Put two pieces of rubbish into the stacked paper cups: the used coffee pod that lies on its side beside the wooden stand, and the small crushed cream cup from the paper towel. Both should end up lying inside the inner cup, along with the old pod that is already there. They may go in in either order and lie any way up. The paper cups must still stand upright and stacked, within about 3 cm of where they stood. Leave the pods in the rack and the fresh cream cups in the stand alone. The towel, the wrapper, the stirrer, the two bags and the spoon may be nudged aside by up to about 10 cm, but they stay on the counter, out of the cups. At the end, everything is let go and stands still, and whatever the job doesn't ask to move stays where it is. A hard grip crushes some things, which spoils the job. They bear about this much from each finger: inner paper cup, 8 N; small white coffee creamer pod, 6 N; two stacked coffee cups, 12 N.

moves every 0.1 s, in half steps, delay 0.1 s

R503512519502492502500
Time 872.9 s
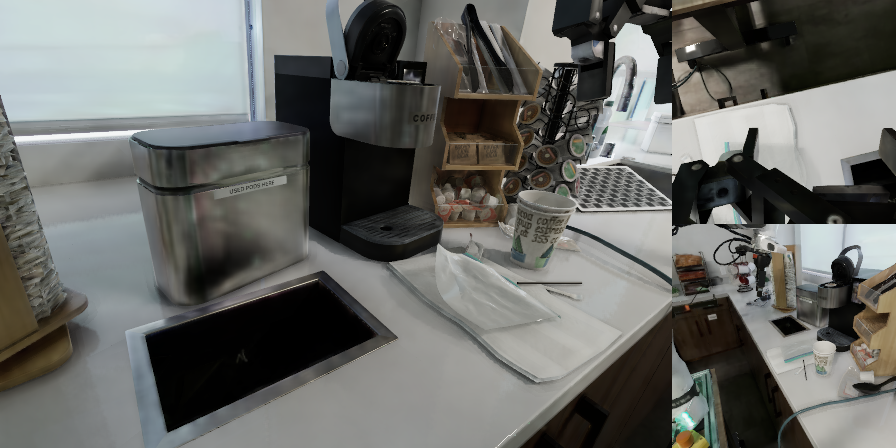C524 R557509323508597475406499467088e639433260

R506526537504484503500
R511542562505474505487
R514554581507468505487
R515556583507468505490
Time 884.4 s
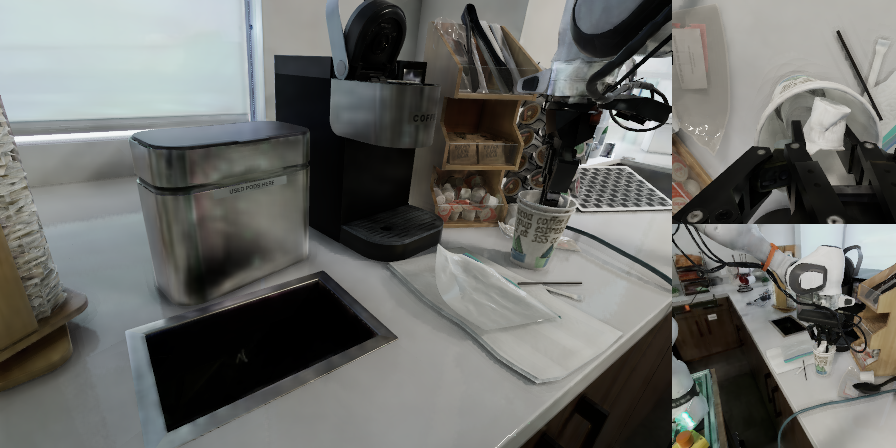C524 R591555391502600498462499408029e628439291

R503510505
R503510507
R503510507
R504508503
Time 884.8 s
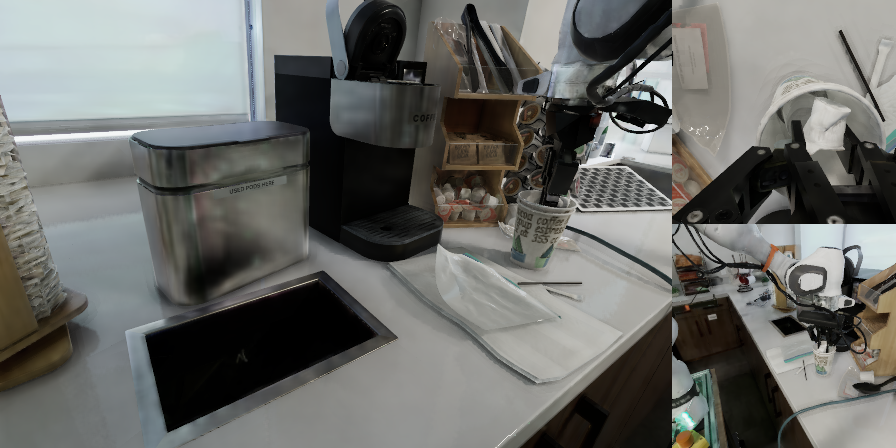C524 R591555392502600499462500408029e628439291

R500506500
R496502497
R496498497
R496496497
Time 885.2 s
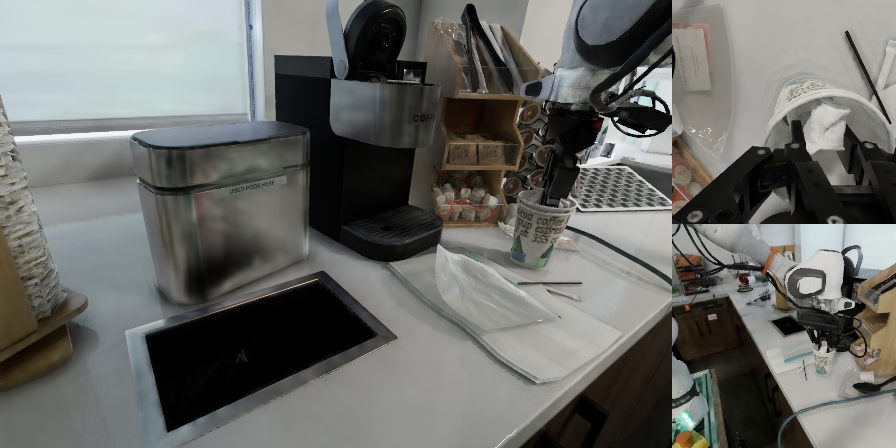C524 R592557392501600500462500408029e628439291

R498496498
R498496498
R498496498
R498496498
R498496498
R498496498
hold
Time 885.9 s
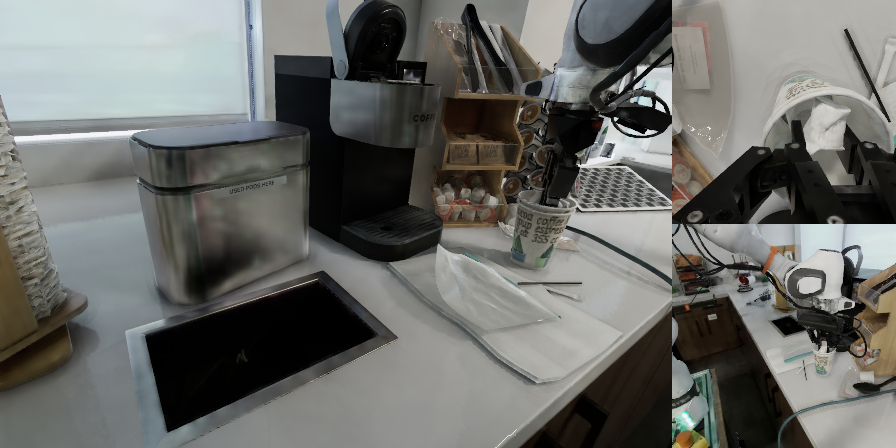C524 R591557392500600500462500408029e628439291

hold
hold
hold
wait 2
R502500498498500500512
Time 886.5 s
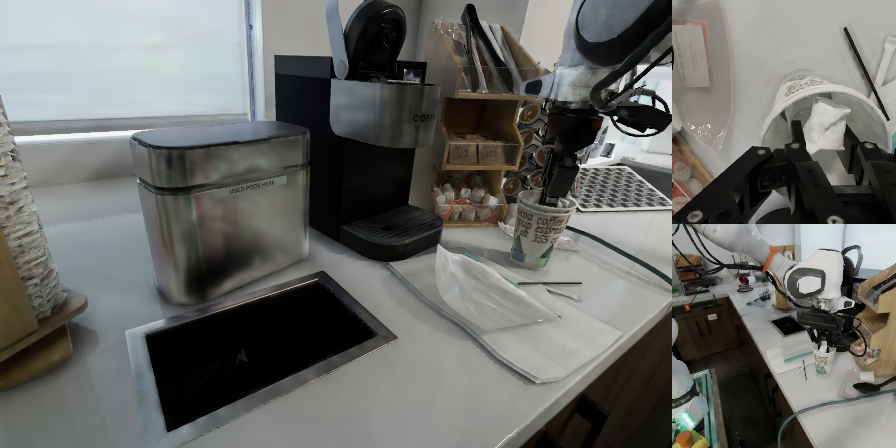C524 R591556392500600500462500408029e628439291

R502500498498500500512
R502500498498500500509
hold
hold
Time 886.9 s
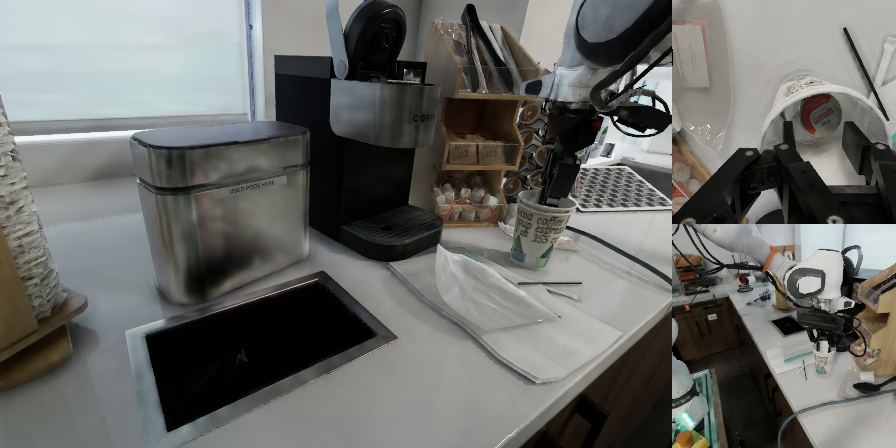C524 R591556392500600500462500408041e628439291

hold
hold
hold
hold
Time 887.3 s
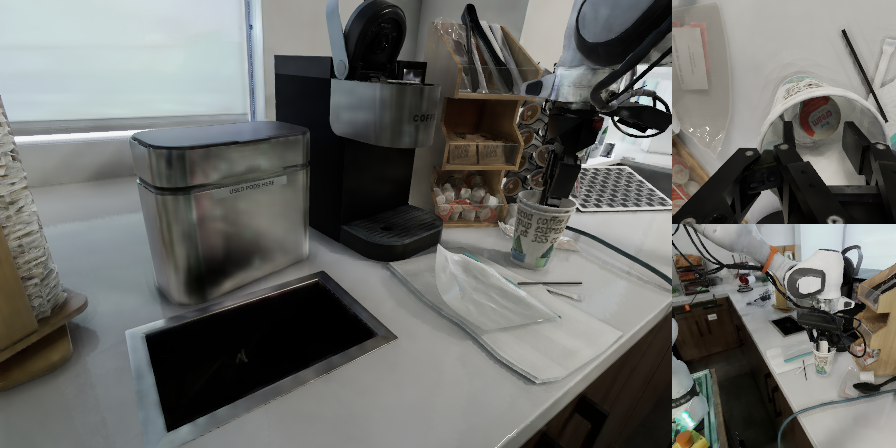C524 R591556392500600500462500408041e628439291

hold
R499474504
R499450504
R512416514506498503500
R524390526511496508500
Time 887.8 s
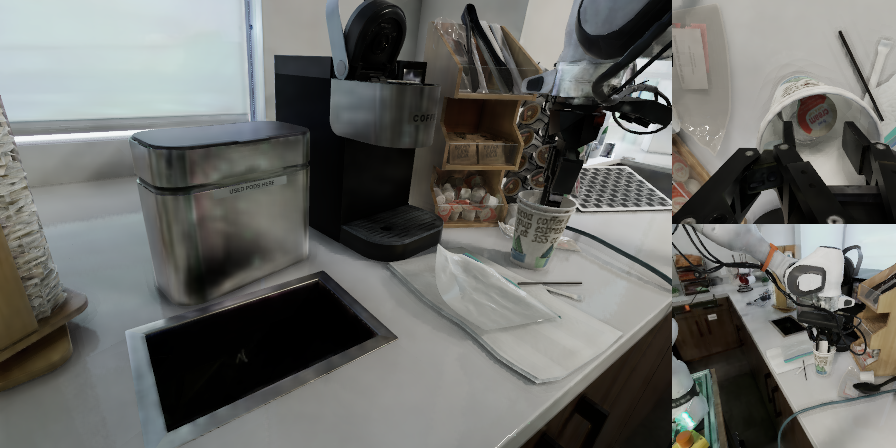C524 R591553392500600499462499407041e629438289

R546414542518492515516
R565448551523490522516
R567482549521492521513
R568512557525492522515
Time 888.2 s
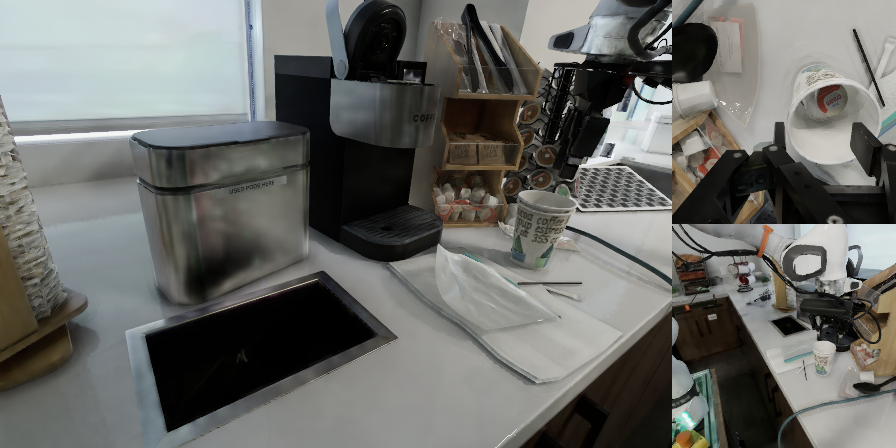C524 R597540397492599506466503406055e633436284

R563528562529490523511
R552530559527490520511
R544540566527490520515
R539550577528490518511
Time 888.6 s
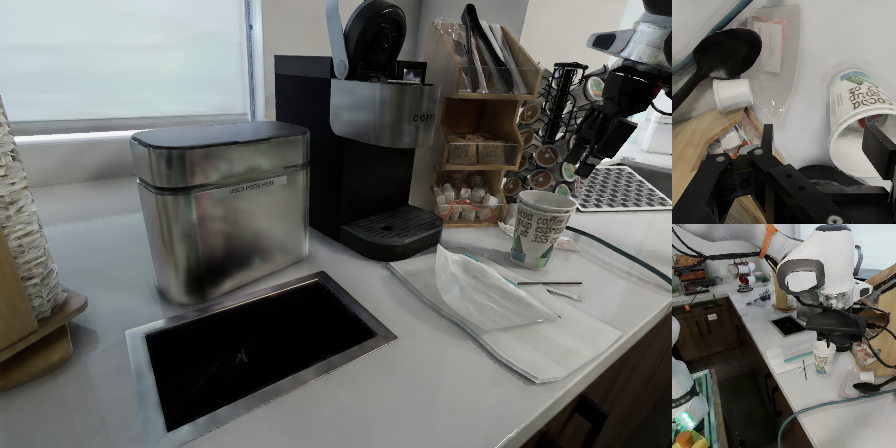C524 R606541405478596517470509405070e636436284

R534558584528492518508
R524570583522494514500
R512572579519496507500
R503566575516496504500
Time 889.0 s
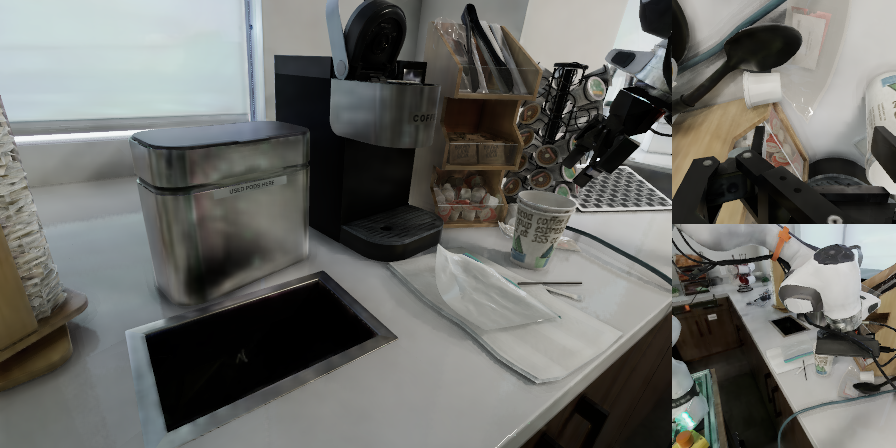C524 R610548413465590526472517405079e635438290

R497556568514498502500
R497546560510498502500
R500540553508500499500
R501534547508500499500
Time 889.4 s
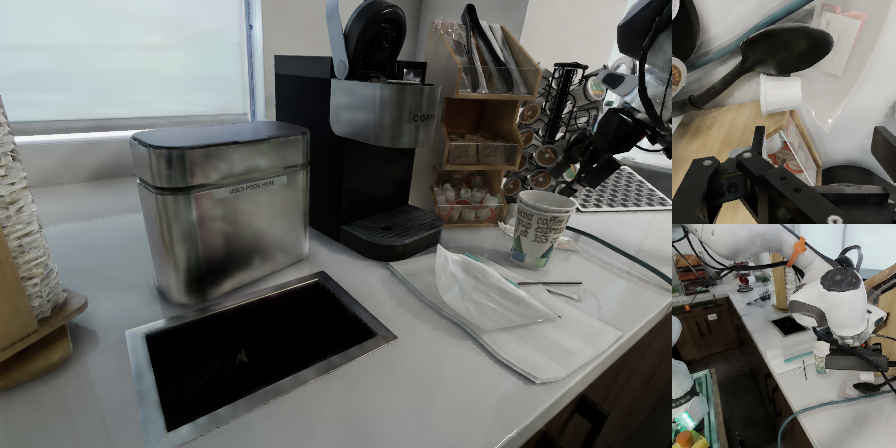C524 R609554419461587529474520405079e632441297

R501532543506502499500
R500530538507502497500
R500530536507502497500
R501530535507502497500
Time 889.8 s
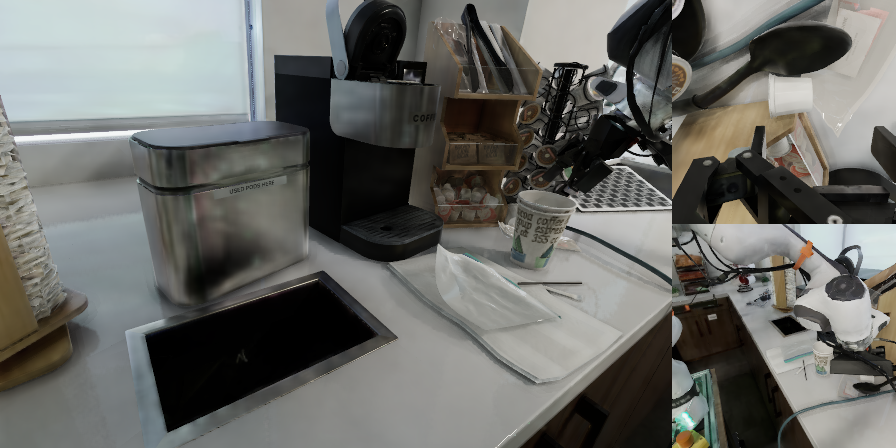C524 R608557422460586530475521406079e632443301

R503530533505504497500
R506526529505504497500
R508522526505504497500
R508518524505504497500
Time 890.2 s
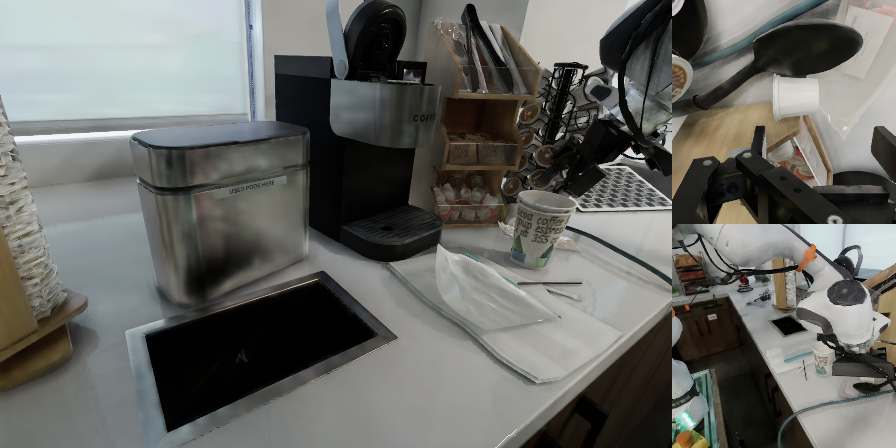C524 R607559424459586531475522406079e631444303

R509516522
R509516522
R507516519
R505516517
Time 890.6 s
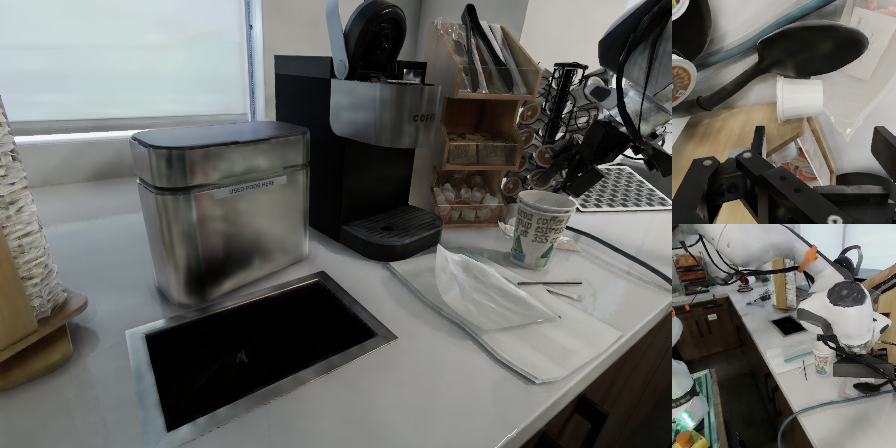C524 R608559425459586532474523406079e631444304

R504512511
R503506507
hold
R500496500
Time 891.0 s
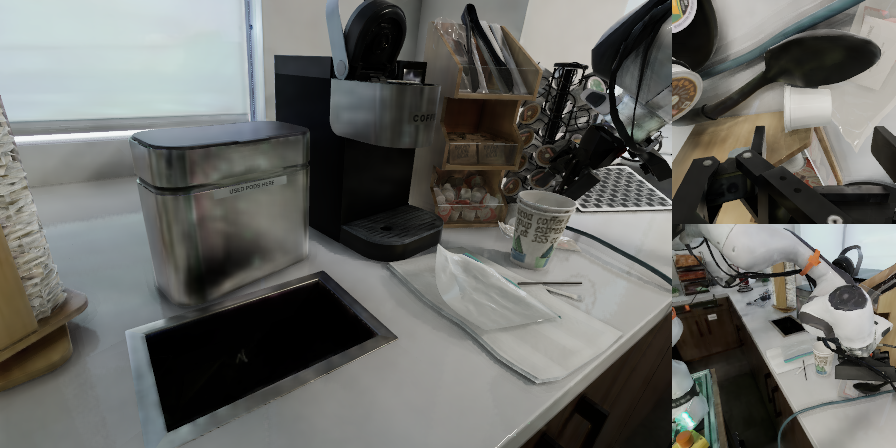C524 R608562427461586533474524407079e631445306

R498494498
R498496498
R499498496
R499498496
R499498496
R501498496
R501498496
R501498496
R501498496
R501498496
R501498496
R501498496
R501498496
R501498496
R492514501
R483532505498502500500
R472554514
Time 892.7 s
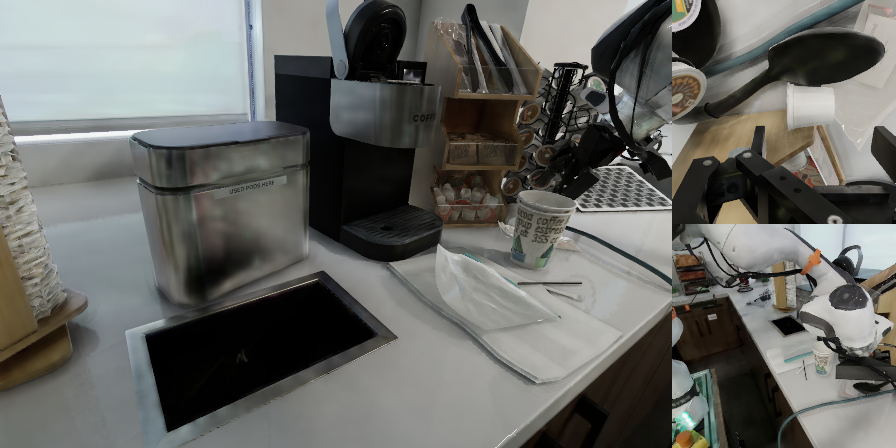C524 R608561427461586534473524407079e630446306

R466576523500504498500
R469580532
R472576538
R480562539
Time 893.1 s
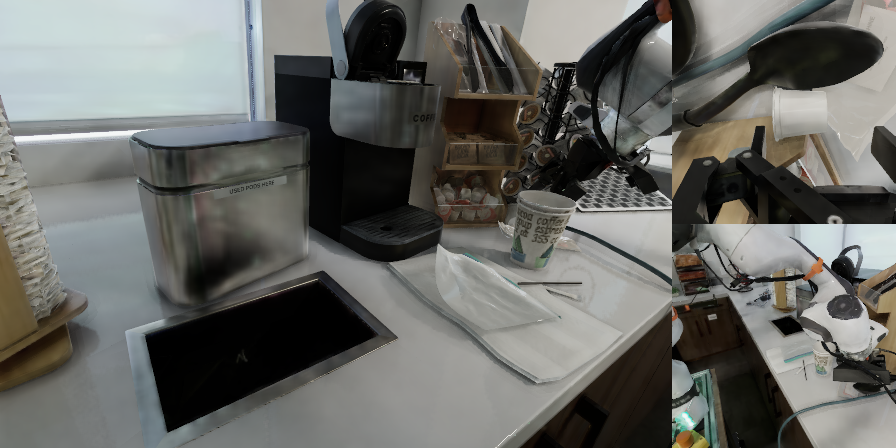C524 R603569427461586533472523407079e629448309

R484550540
R488534537
R493522531
R496514526502500498460
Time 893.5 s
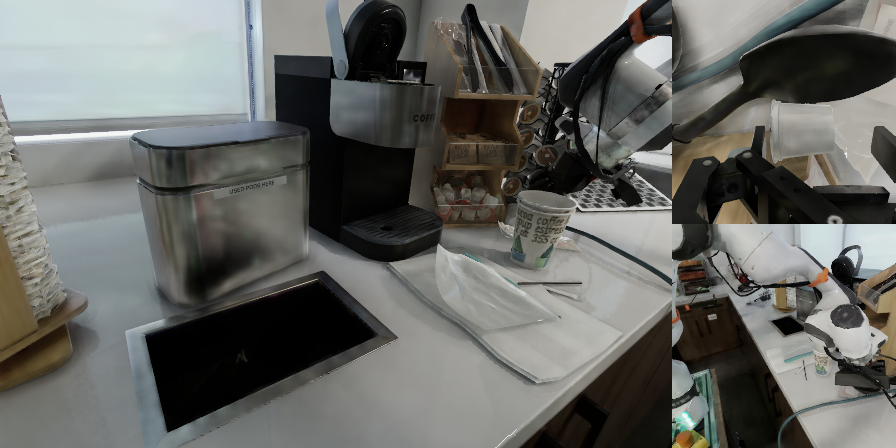C524 R601574429461586533472523407079e627452314

R496512524502500498460
R497512520502500498460
R499514520500500498464
R500514516500500498473
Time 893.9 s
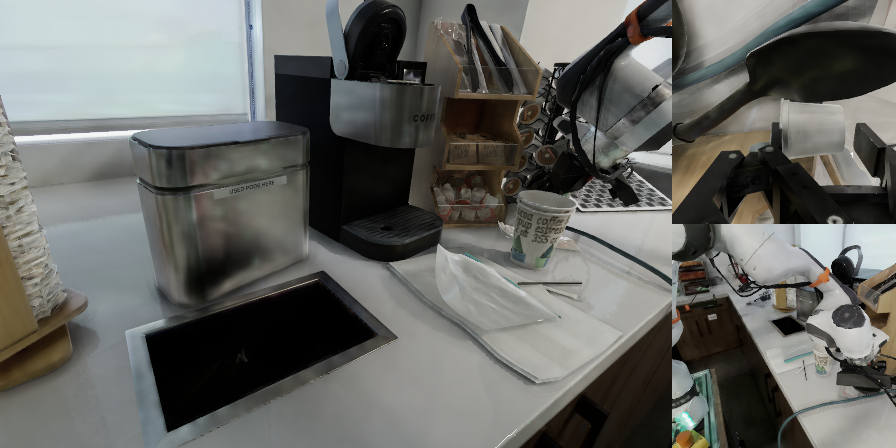C524 R601574430461586534472524407053e627452314

R498512512500500500482
R499512504500500500489
R500512500498500500489
R501512496498500500489
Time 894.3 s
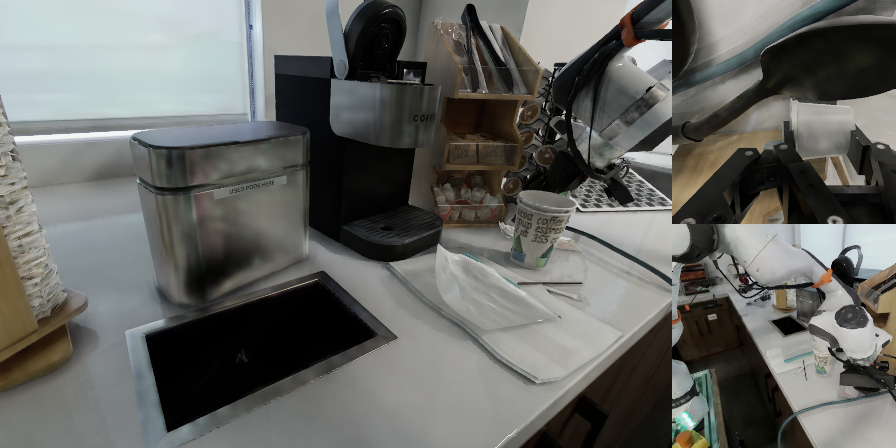C524 R601575432461585534472525407041e627453316

R503512494
R503512494
R503512494
R503512494
R510492485
R518474478
R531442468
R541412456
R547384443
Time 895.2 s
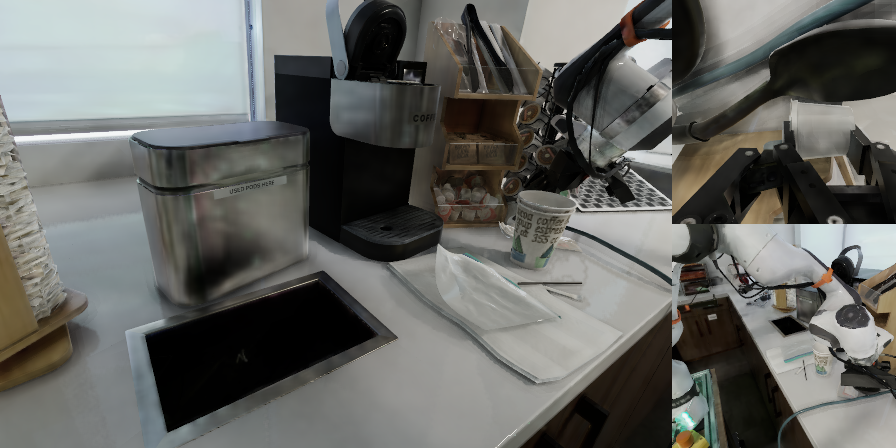C524 R602573433462586535472526408041e627452315

R546368426
R535364406492498499490
R523366390489498494490
R505376373484498487490
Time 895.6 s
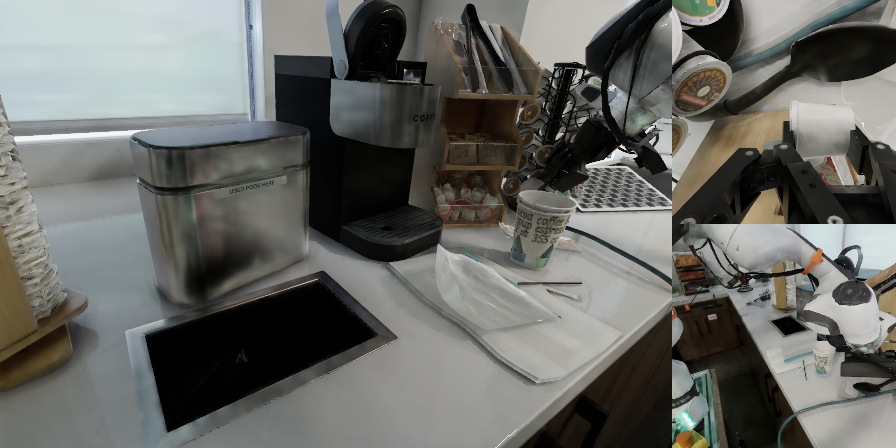C524 R609557430464586536473527408041e631445305

R497412390485498490490
R491418385484498487490
R494436394486500488490
R499440401486500486490
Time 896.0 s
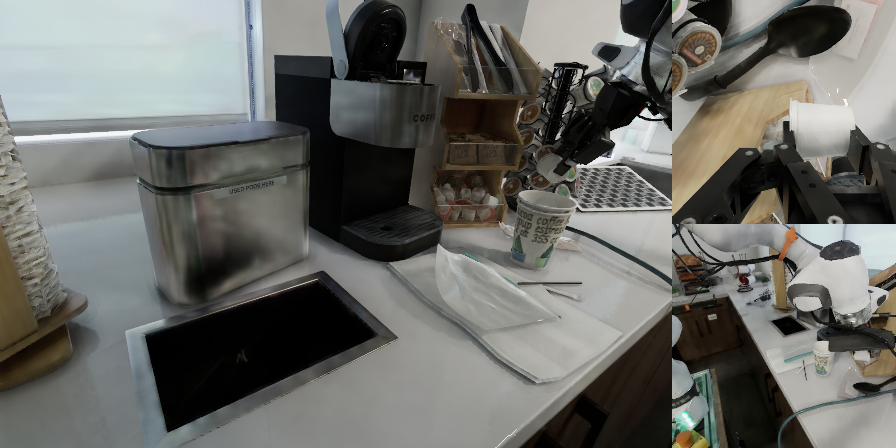C524 R608543420469590532476525406041e634439292

R504456420489502492490
R508472434491502495490
R510488447492502499490
R511496455492502499490
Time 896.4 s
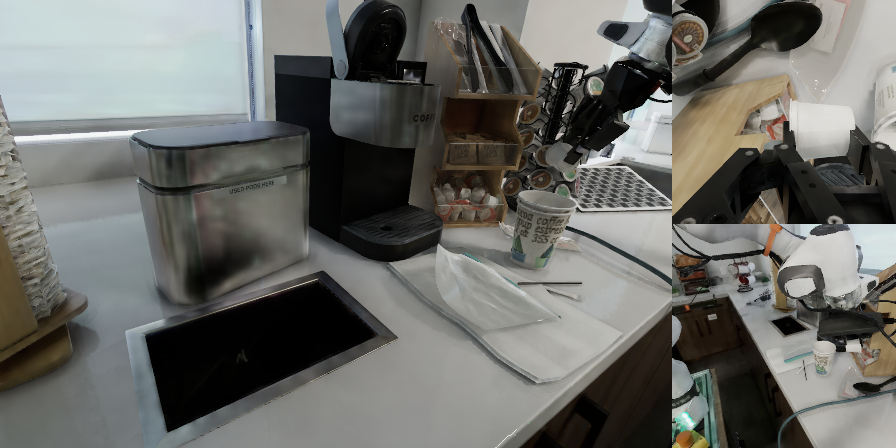C524 R607537414473591530478524406041e636436285

R510498459492502499490
R510496463492502499490
R509492469494502499490
R506490477
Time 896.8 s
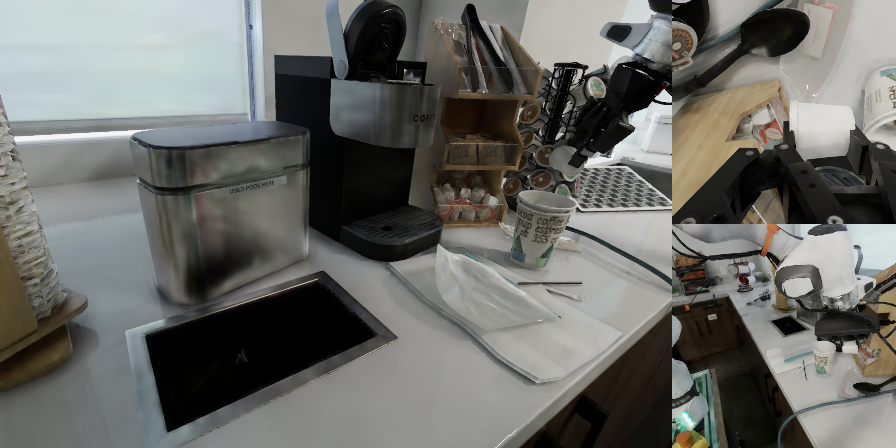C524 R608537411474592528478522405041e636436283

R502492486
R499498494
hold
R499504504
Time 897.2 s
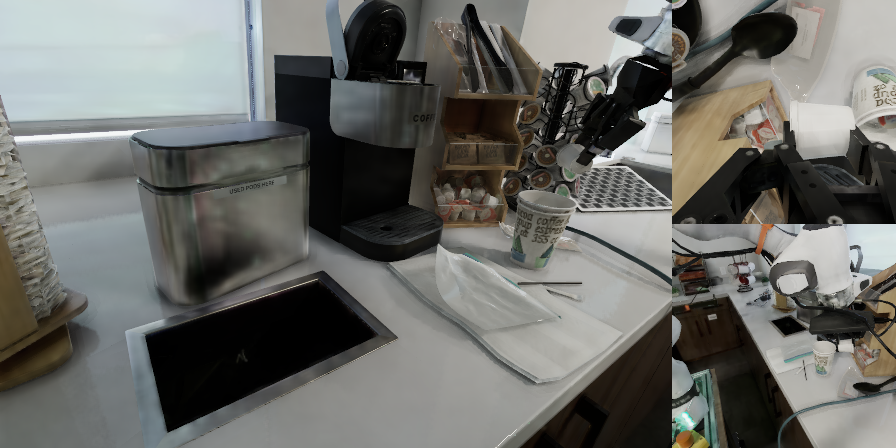C524 R608536408473593527477521405041e637435280

R499504506
R501502508
R501502508
R501502508
R501502508
R499502508
R499502508
R499502508
R499500508
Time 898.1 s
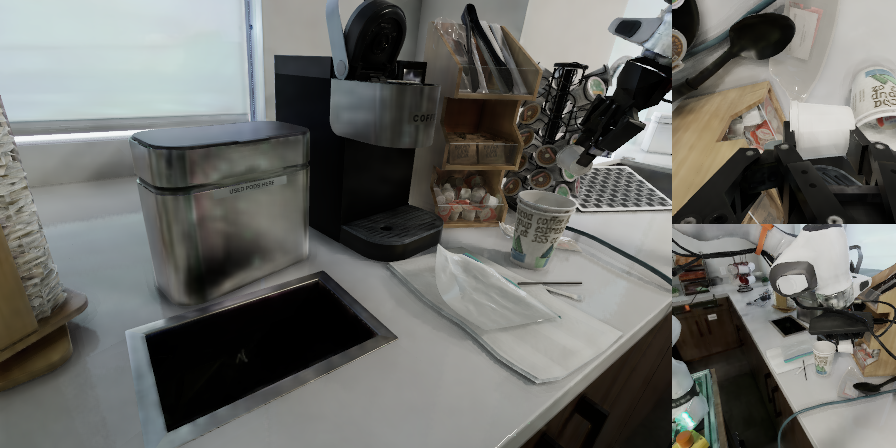C524 R608536408474593527477521405041e637435280

R499498506
R499498504
hold
hold
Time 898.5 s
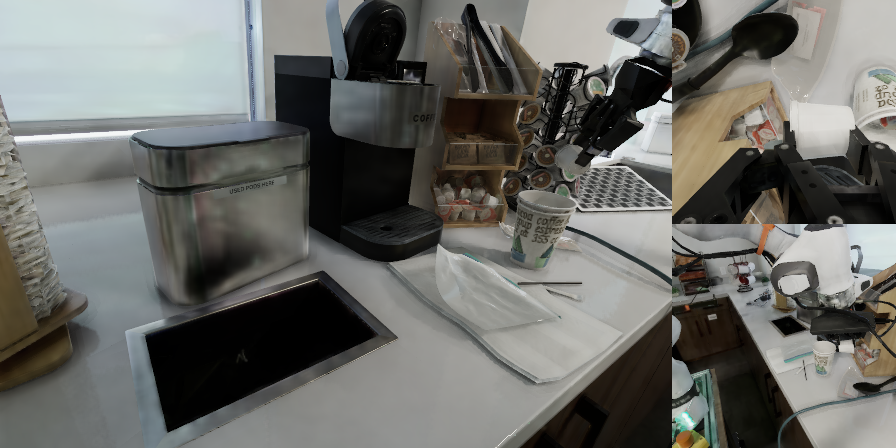C524 R608536409474593527477521405040e637435281

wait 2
R482500483498500498490
R466498468497498493490
R445496449495498491490
R430494432494498489490
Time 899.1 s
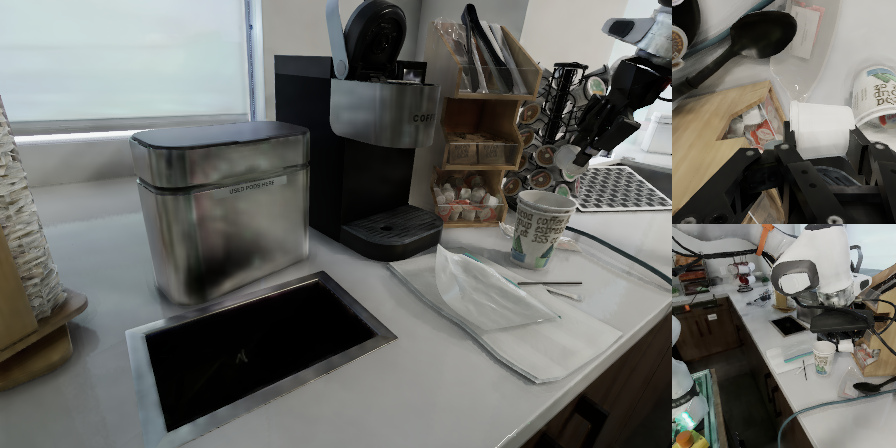C524 R606536408476593526478521405040e637435280

R429492422494500489490
R434504415492500489490
R444516414492500489490
R459522425491500491490
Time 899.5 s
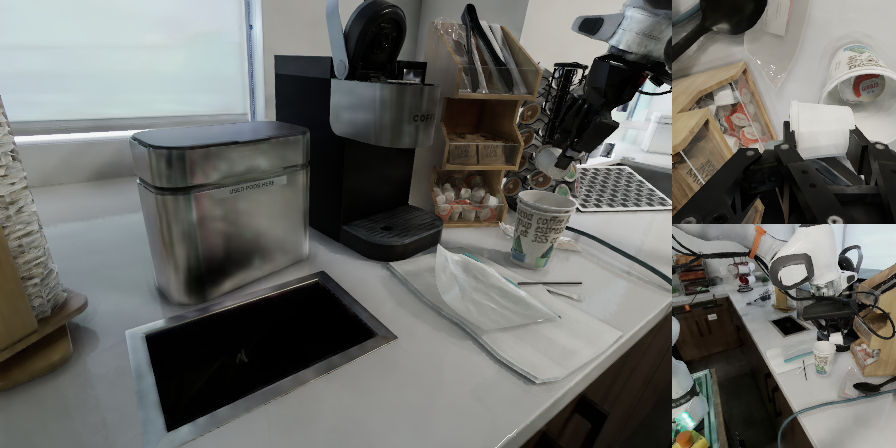C524 R594537401482595524480520404040e636435278

R479536442493500493490
R496542459495500495490
R506544473
R507540483
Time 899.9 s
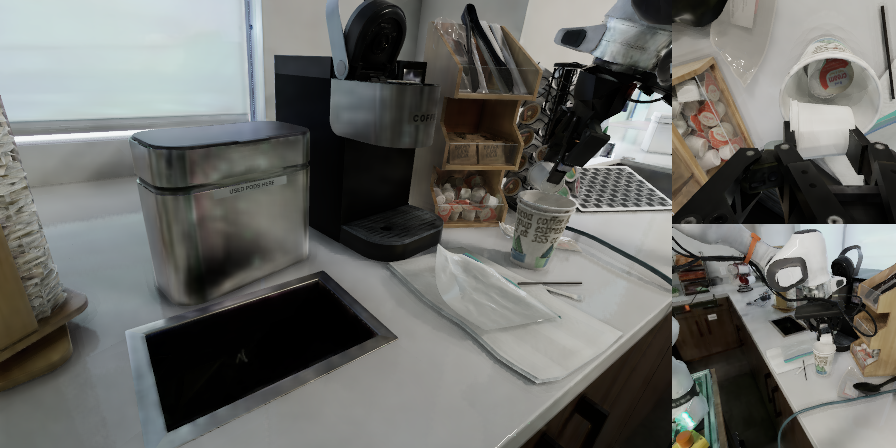C524 R589542394485597520482517403040e635435277

R504536490
R503532492
R501528494502502498490
R501526494
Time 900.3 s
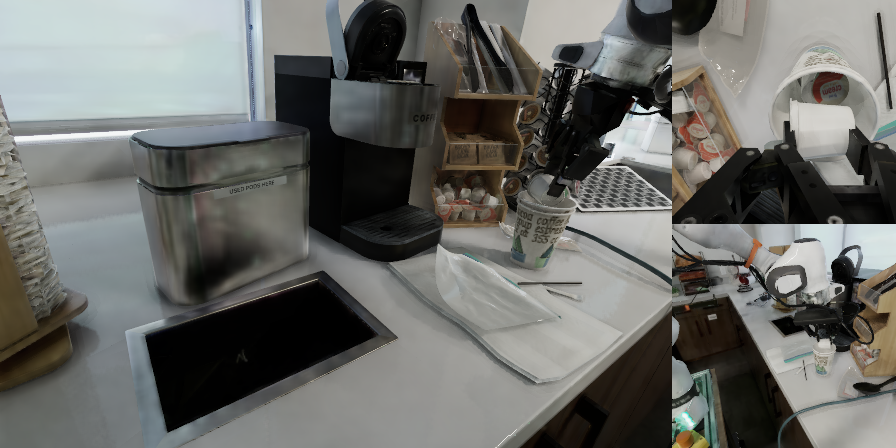C524 R590547393486597519482516403040e634435279

R501524494
R499524494
R499520492
R499514492
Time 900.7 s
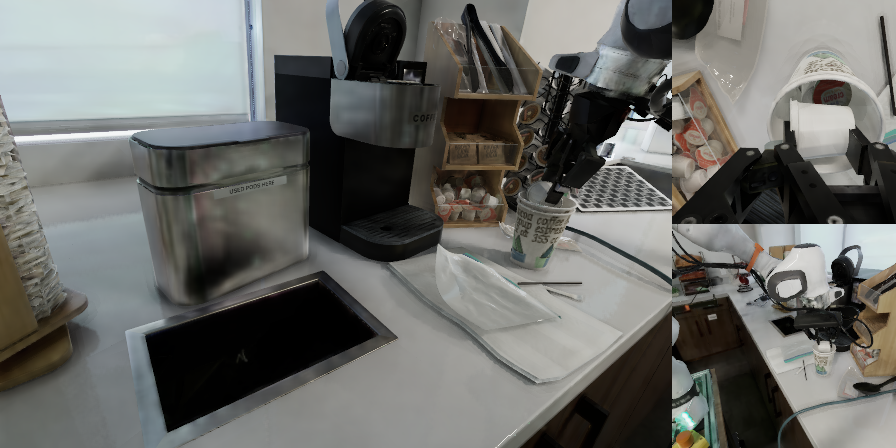C524 R590550393487597519482517403040e633435280

R499508492
R499504492
R499504492
R499504492
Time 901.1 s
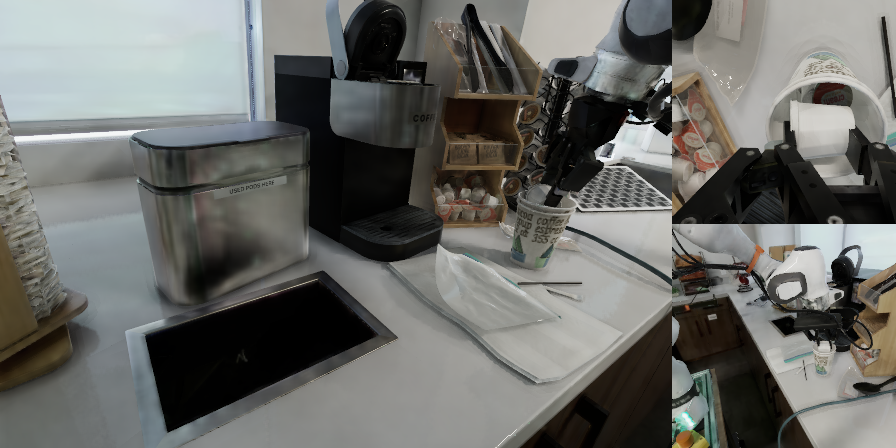C524 R590551393487597520481517403040e633435281

R501502492
R503498494
R503496496
R504494499
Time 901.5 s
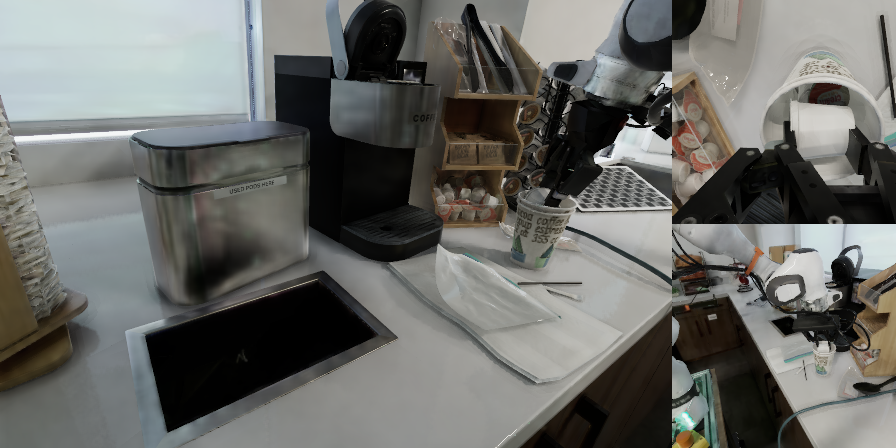C524 R590552393487597520481517403040e633435281

R504494499
R502496498
hold
hold
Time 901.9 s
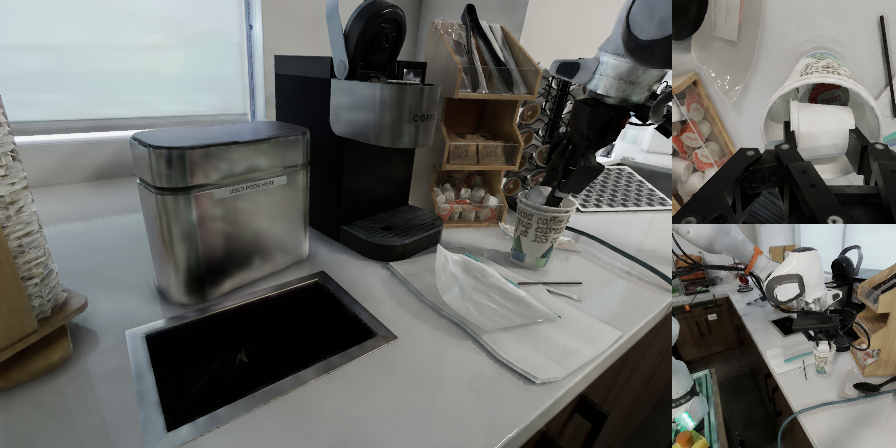C524 R590551393486597521481518403040e633435280

hold
hold
hold
R502500500498498500514
R500500500498498500513
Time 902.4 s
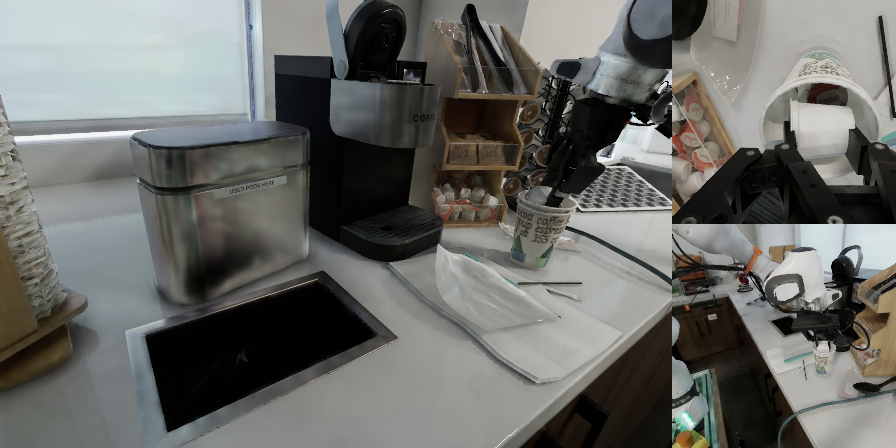C524 R590551392486597521481518403040e633435280

R500500500498498500513
hold
hold
hold
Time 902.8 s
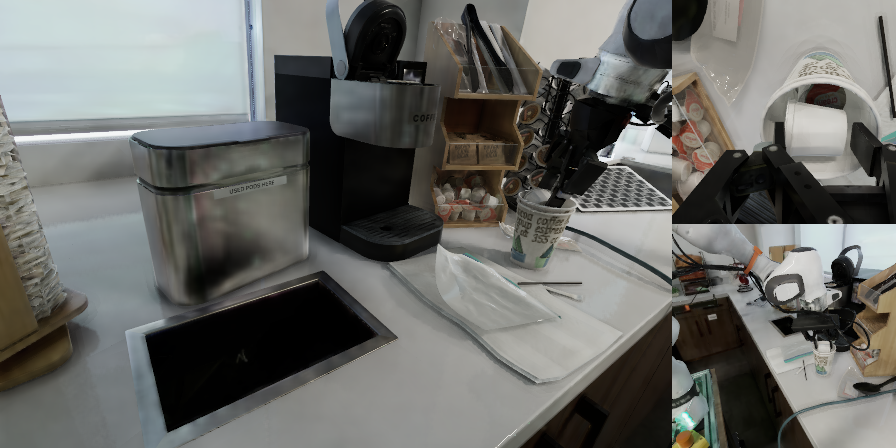C524 R590551392486597521481518403053e633435280

hold
hold
hold
hold
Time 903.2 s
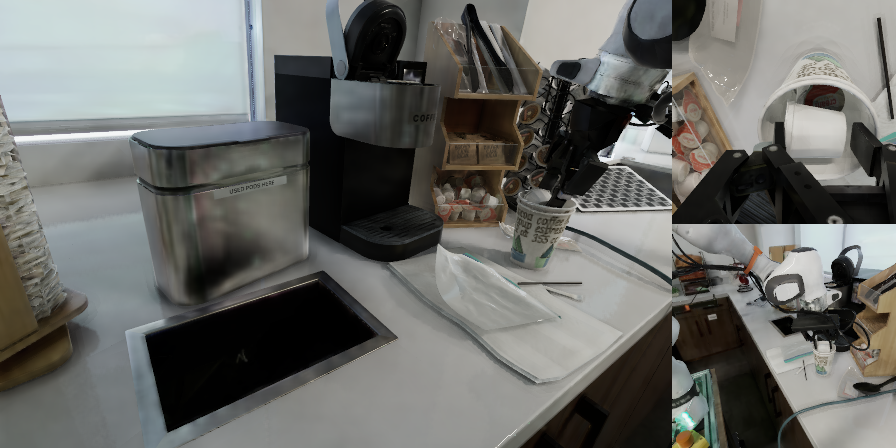C524 R590551392487597520482517403053e634435280

R499498504
R499478504
R500458502
R502422498
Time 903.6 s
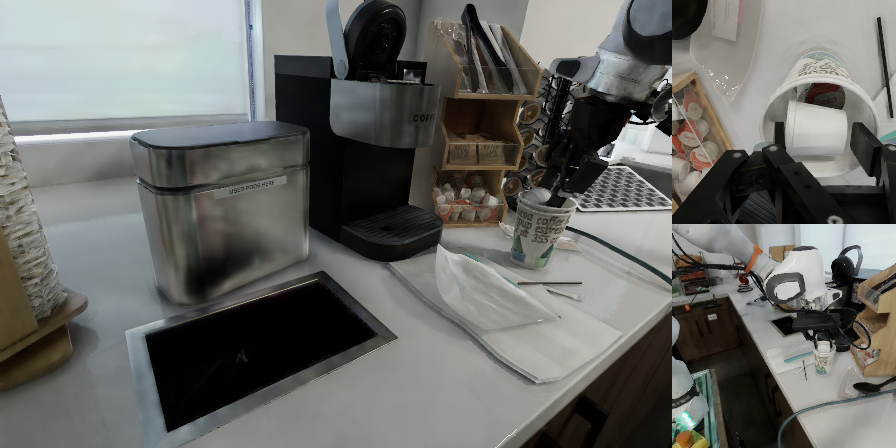C524 R590550392487597519482517403053e634435279

R505390495
R510372485
R518364478
R520386477
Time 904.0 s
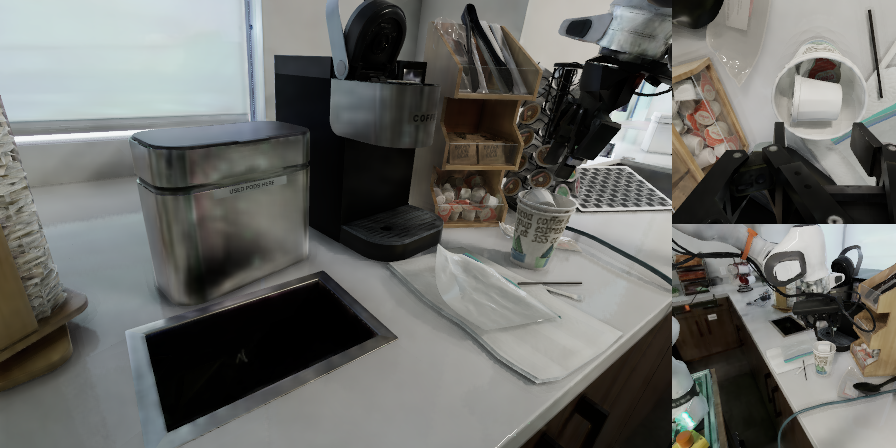C524 R590535392486597519483516403053e636434273

R520410477
R514450486
R509482493
R506500499501506496500
